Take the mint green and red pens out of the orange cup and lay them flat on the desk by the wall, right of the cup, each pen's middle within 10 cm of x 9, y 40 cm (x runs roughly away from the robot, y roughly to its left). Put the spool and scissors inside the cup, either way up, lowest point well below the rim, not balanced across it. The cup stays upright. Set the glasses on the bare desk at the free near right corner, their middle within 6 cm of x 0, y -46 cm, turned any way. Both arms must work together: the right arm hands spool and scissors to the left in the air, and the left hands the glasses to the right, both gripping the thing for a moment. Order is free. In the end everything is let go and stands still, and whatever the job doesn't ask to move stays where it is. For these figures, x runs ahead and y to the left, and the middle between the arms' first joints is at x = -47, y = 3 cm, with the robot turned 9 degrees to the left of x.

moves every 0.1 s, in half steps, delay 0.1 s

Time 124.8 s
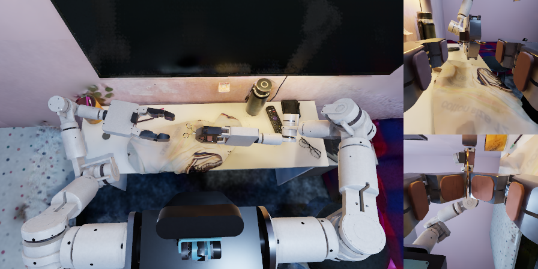C569 R486746351401491493491600500004e631685336 L466745357599508486486499401092e385745297

R476498503500490500500
R492502500
hold
hold
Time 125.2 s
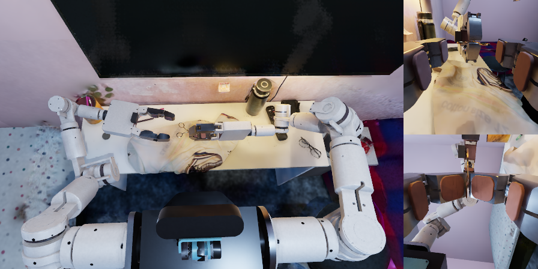C569 R484746351401491491491600499004e625685338 L466745357599508486486499401092e385746297

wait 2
L512500497
L524500493500498500500
L541500488
L551502487
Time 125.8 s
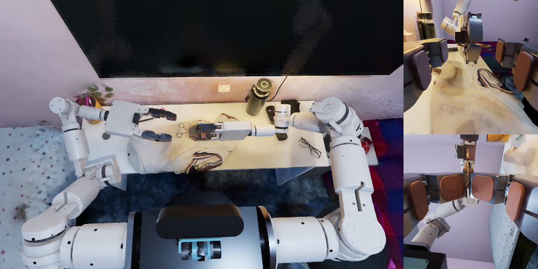C569 R484746351401491491491600499004e625685338 L471745356599508487487499401092e388747296

L545502490
L534502494
L518502497500498500474
L508502496500498500474
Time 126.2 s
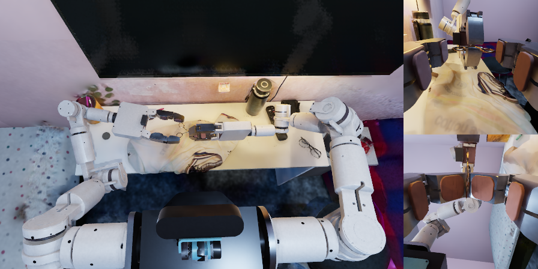C569 R484746351401491491491600499004e625685338 L478745354599508487487499401064e393750293

L504500498500500500481
L504500500500500500477
hold
L500500500500500500507
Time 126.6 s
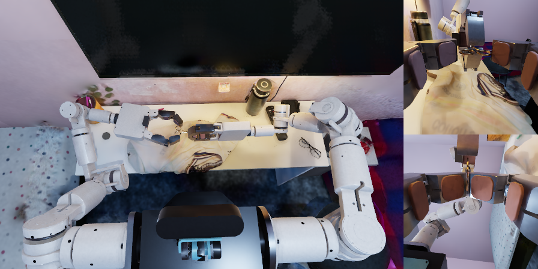C569 R484746351401491490491600499004e624685338 L479745354599508487487500401046e394750293

hold
hold
hold
R506500502500500500524
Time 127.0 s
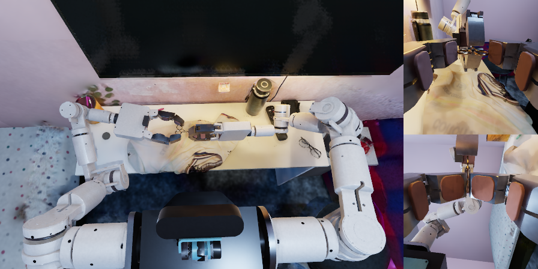C569 R484746351401491490491600499004e625685338 L479745354599508487487500401045e394750293

R512500503500500500524
R518502501500500500521
R518502501500500500511
R522502503500500500507
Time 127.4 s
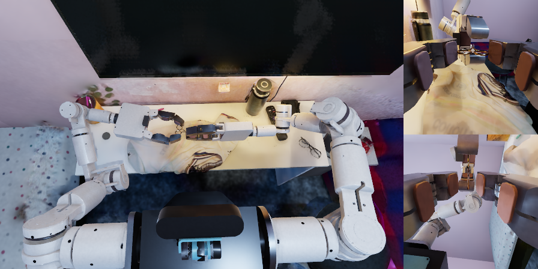C569 R486746351401491490491600499039e626685337 L479745354599508487487500401045e394750293

R528502503500500500508
R536504504 L484498501
R542504506500500500507 L468496504
R580506506500500500506 L439490513494494504500
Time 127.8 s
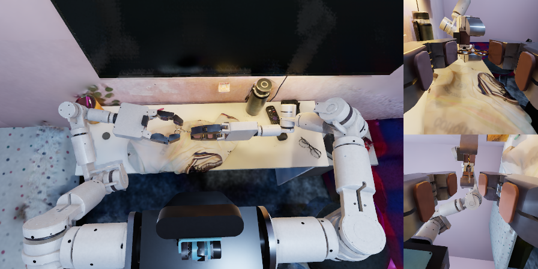C569 R493746351401490490490600499045e631684336 L476745355599508488488499401045e391750293

R614508502500500500506 L417482516490490507500
R628506497500500498518 L415480520479482517500
R629502491500500498518 L421480522469476522500
R595500493500502500511 L425480522467472524500
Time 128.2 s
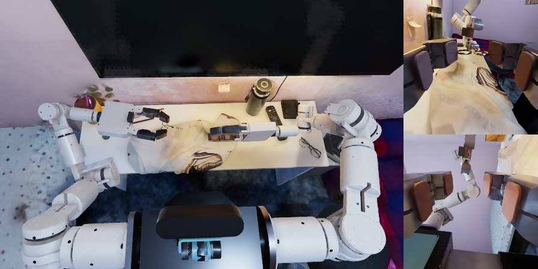C569 R518747350401491489491600499067e640683333 L459740359599517498501482402045e383748293

R558502497500502500506 L425480522465472526500
R526500497 L425480522465472526500
R506500500 L425478524467472526500
L425478524467472526500
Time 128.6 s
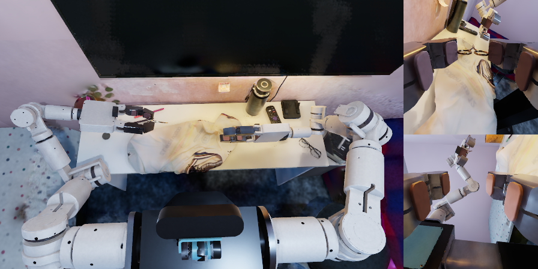C569 R526747350401491490491600500067e645683331 L443736363593536511526458413045e373743295

R500500500500500500505 L425478524467472526500
L425478522465472526500
L425476524465472526500
R502500500500500500505 L425476524467472526500
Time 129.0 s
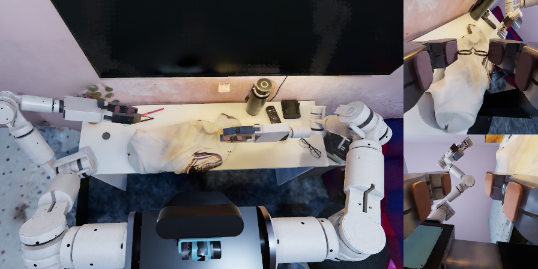C569 R526747350401491490491600500073e645683331 L428732367581556516552444436045e362730302

R500500500 L423478524469472526500
L418484528472472529500
L414486530474472529500
L408490531480474531500
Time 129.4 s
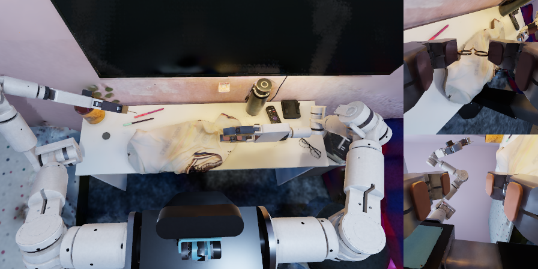C569 R526747350401491490491600500069e645683331 L409729374562577517576446465045e354711310

R500500500500500500506 L404498533482474533500
L400504535486474533500
L396506535490476536500
R500500500500500500505 L394510536490476538500
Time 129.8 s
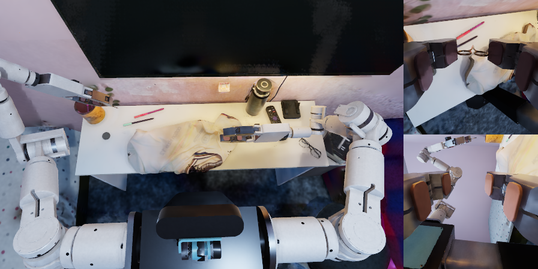C569 R526747350401491490491600500073e645683331 L390730380541590518591462483045e350697313

L392512538492476538500
L396512535492478536500
L400512533492478534500
L429508524495484524500
